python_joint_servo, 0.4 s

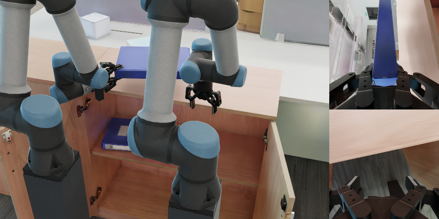R joints -185 -72 130 -151 -93 7, 463 -173 422, 5 -6 -100, -21 -98 5, 85. L joints -191 -71 142 -71 -248 -90, 493 198 521, 84 -54 0, 0 0 -100, 35. Camera -902 -421 1336, 80 24 -55, 29 -96 0
right.servo_j([-3.235, -1.263, 2.264, -2.628, -1.622, 0.115])
right.gripper.move(0.085)
left.servo_j([-3.333, -1.241, 2.481, -1.237, -4.335, -1.570])
left.gripper.move(0.035)

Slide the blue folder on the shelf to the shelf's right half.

right.servo_j([-3.104, -0.939, 2.370, -3.058, -1.641, 0.029])
left.gripper.move(0.000)
